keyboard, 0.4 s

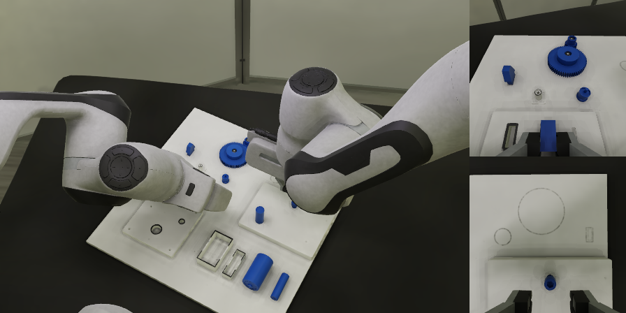R 114 884 605, 0 100 0, 87 0 -49, 30. L -85 913 645, 28 83 49, 88 -1 -48, 12. Camera 955, 0 79 61, 100 0 0

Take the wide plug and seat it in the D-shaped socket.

R> z2 L> f1 x12
